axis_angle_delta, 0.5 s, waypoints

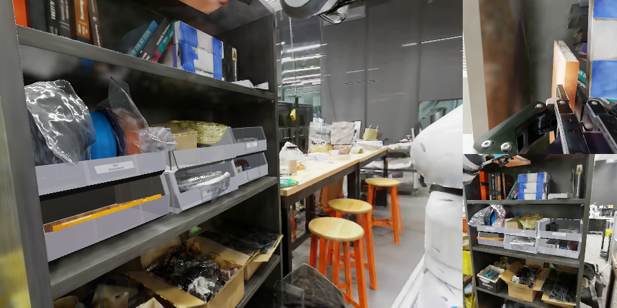R 472 110 1011, 100 6 7, 7 8 -99, 13. Camera -25 541 624, 76 -64 -11, -65 -76 -5

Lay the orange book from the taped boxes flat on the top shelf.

position: -3.3 6.9 -4.2; rotation: -0.07 0.28 0.96 5.7; gripper: 0.0
